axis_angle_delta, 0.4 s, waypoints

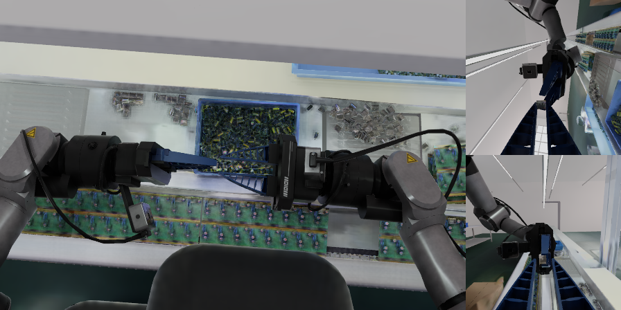R 292 6 217, 0 98 17, 100 0 0, 22. L 295 34 219, 0 -99 17, 0 -17 -99, 12. Camera 129 -16 1127, 20 2 -98, 8 -100 0

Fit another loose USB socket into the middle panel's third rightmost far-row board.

right position: -0.2 0.6 0.1; rotation: 0.23 0.95 0.23 0.2; gripper: 2.2
left position: 0.0 0.0 0.0; gripper: 0.7
